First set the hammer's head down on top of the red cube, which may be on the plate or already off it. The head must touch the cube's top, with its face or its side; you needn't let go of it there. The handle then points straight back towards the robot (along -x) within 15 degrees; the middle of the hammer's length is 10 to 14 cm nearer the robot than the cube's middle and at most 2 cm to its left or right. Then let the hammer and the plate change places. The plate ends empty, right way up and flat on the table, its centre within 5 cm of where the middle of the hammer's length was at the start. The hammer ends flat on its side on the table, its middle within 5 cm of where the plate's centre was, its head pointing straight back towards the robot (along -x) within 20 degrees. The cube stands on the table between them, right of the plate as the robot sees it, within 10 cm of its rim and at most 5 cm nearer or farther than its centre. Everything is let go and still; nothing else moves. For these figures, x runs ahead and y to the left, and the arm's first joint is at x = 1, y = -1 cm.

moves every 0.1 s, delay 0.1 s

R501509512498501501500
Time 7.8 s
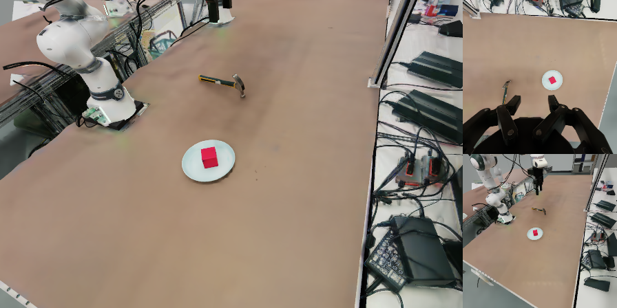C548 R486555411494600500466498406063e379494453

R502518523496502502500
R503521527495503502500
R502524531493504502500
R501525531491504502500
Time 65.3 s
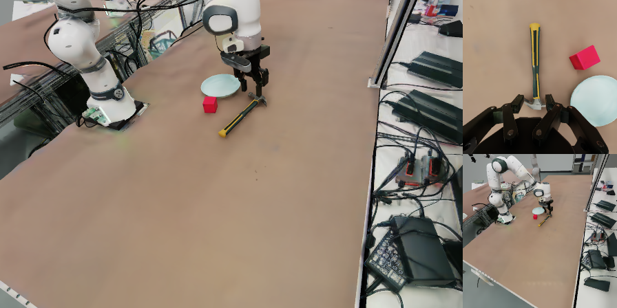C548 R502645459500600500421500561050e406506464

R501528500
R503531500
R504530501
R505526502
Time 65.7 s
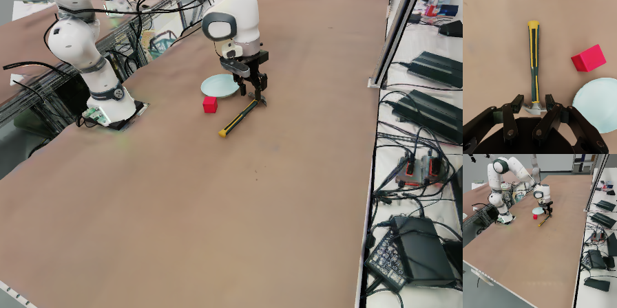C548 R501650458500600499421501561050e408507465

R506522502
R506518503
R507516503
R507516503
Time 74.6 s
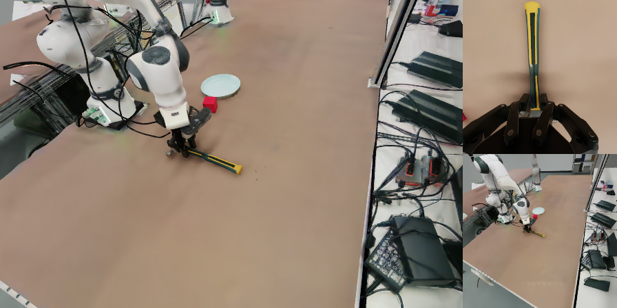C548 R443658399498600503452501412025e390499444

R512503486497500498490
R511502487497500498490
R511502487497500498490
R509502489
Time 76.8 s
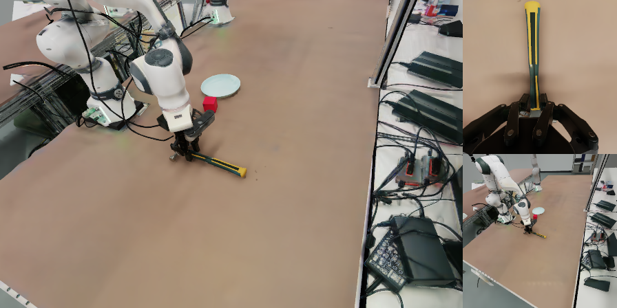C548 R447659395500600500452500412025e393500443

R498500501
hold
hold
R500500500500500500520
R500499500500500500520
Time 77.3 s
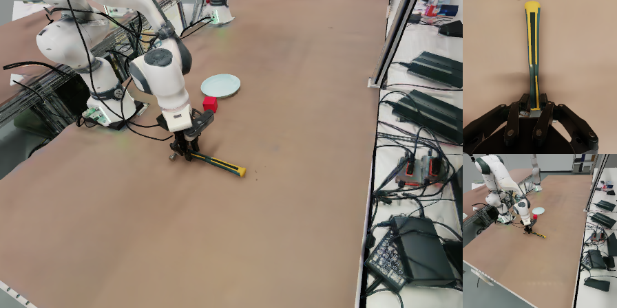C548 R446659396500600500452500412025e392500443

R500499500500500500524
R499499500500500501518
R498489501500500501514
R497477501501500502508
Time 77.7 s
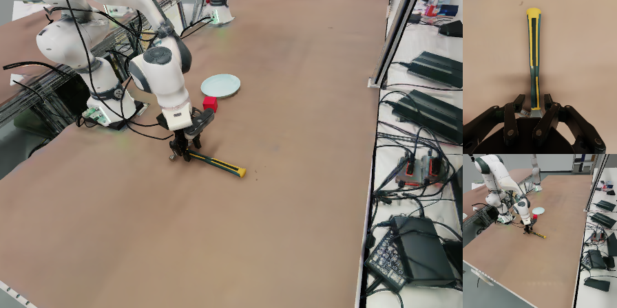C548 R447658395501600499453500412046e391499444

R497460502501501502507
R498447503501502501505
R499439505501502500507
R499437506
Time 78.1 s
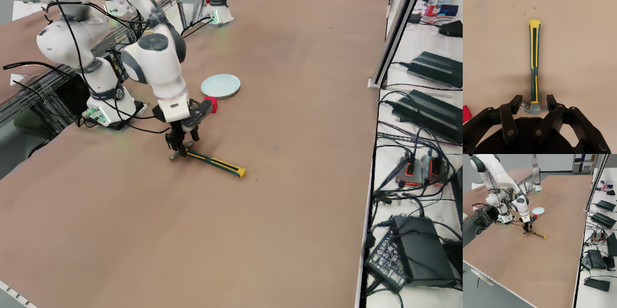C548 R447647394500600499455500411056e383496446

R498442506501503501507
R497448506501503501500
R498467504500503502500
R499483502500502502500
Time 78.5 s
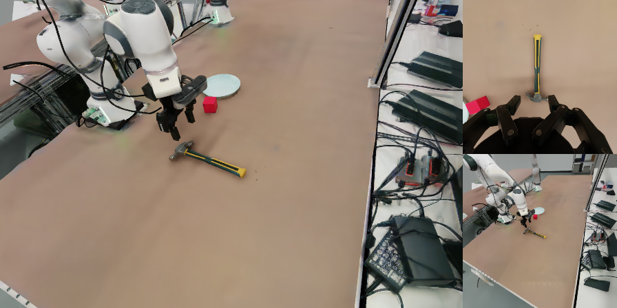C548 R446629395502600500454501411063e368492451

R499496500500502502500
R500504500500502503500
R499506500500502503500
R500506500500502503500
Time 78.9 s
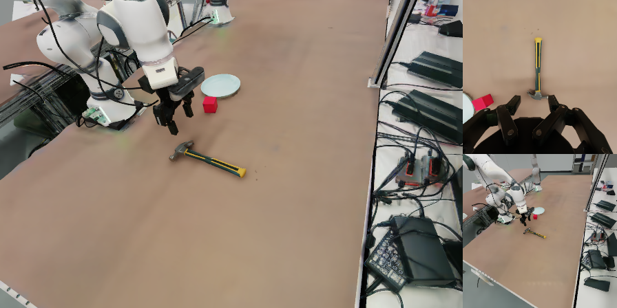C548 R446625396502600500454501411063e363491453

R501505500500502503500
R502504499
R503503499
R503501498
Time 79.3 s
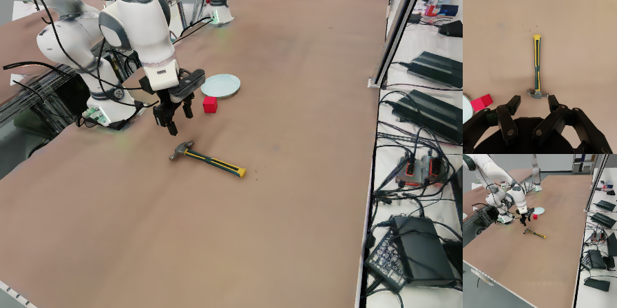C548 R446627396500600500453500412063e364491452

R502499497
R501499498
hold
hold
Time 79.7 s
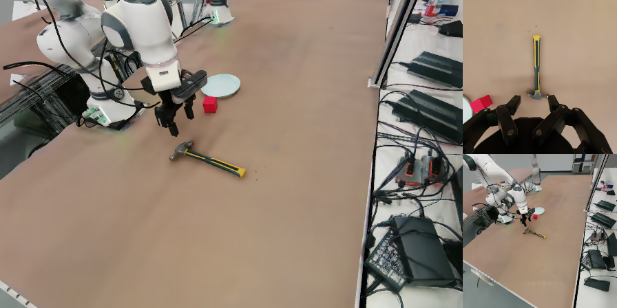C548 R446627395499600500453499412063e366491452

hold
hold
hold
hold
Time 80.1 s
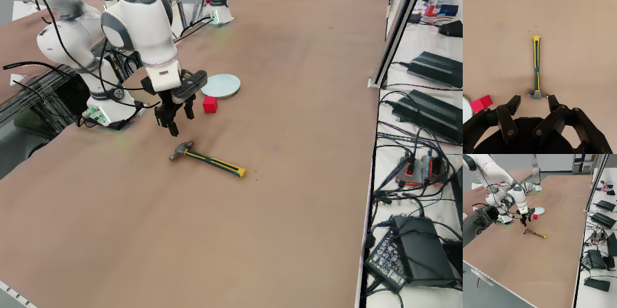C548 R446627395499600500453499412063e366491452

hold
hold
hold
hold
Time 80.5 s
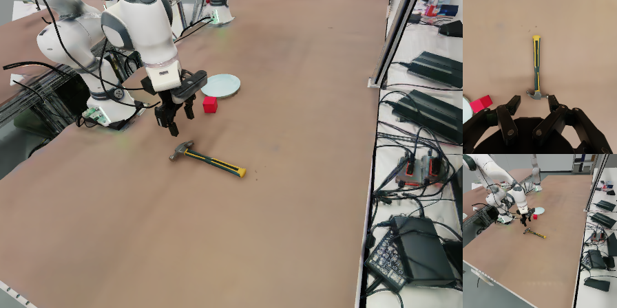C548 R446627395499600500453499412063e366491452

hold
hold
hold
hold
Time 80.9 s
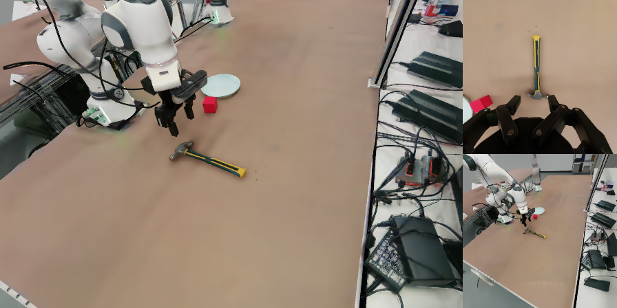C548 R446627395499600500453499412063e366491452

done
